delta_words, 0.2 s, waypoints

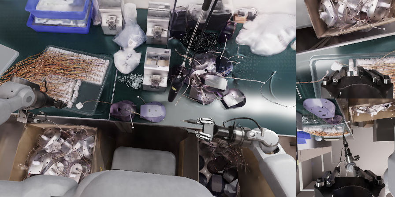R 139 681 137, -97 5 22, -22 -3 -97, 29. L -418 818 263, 6 98 20, -97 0 25, 21. Camera 890, 0 94 34, 100 0 0

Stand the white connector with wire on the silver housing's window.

R right 0 tipaway 0 open 1 L left 3 down 4 away 3 tipaway 0 open 1
